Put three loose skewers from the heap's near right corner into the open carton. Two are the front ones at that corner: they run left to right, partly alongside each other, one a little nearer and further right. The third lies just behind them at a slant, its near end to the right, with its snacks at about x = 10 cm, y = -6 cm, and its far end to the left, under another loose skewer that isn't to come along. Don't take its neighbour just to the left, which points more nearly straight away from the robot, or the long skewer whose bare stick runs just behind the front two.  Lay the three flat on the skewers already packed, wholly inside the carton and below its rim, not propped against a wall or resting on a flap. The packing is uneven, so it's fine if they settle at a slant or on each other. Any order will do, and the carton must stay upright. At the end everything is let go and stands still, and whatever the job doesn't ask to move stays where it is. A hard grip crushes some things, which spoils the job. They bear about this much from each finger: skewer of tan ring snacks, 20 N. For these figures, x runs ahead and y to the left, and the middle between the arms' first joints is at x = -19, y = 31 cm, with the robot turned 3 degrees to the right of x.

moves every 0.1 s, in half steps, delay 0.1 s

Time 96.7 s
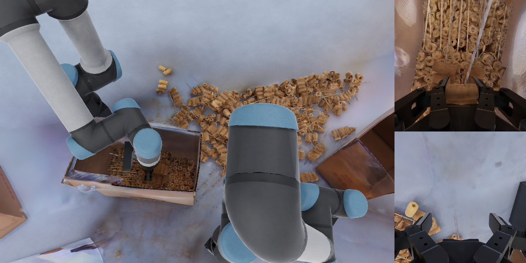C566 R586755285466594511429483431085 L457740320484599506498494600044

L500498497500500500505
hold
hold
hold
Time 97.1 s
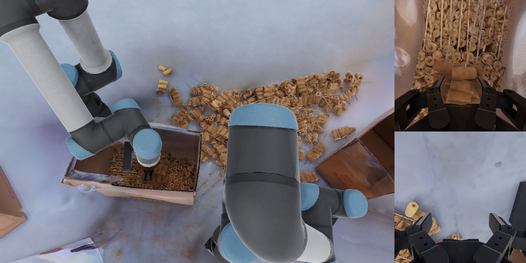C566 R586755285466594511429483431085 L457739319484599506498494600048

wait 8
L501486499
L506448492
L511390485499498499500
L512326484497498497500
L507270490494498497500
L498232504493498495500
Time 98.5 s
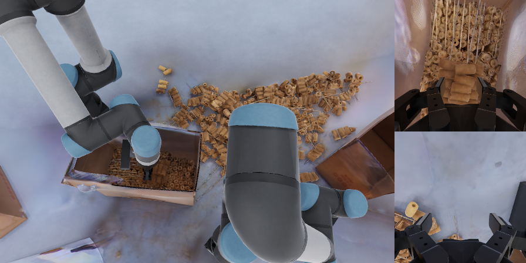C566 R586755285466594511429483431085 L458725317484599505497494600048

L495284510496498496500
L485286525496498496500
L479308536
L479340536
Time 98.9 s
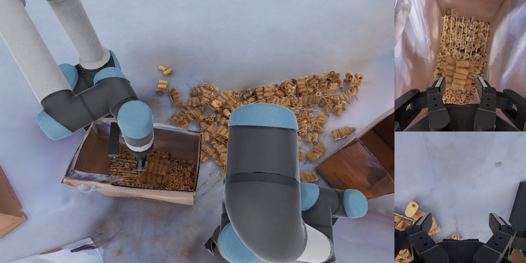C566 R586755285466594511429483431085 L457695319486599503496497600048

L483386529
L488428519
L494462511
L497480506
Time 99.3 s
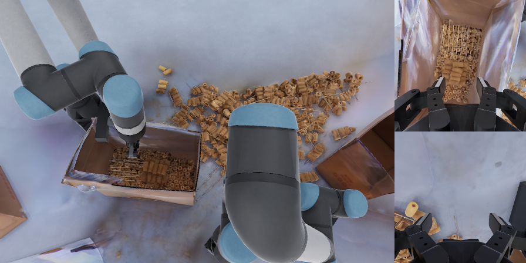C566 R586755285466594511429483431085 L455684322486599503496497600048

L500490503
L500496503
hold
hold
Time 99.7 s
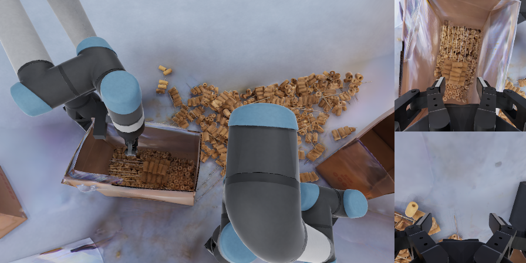C566 R586755285466594511429483431085 L455683322487599503496497600048

hold
hold
hold
hold
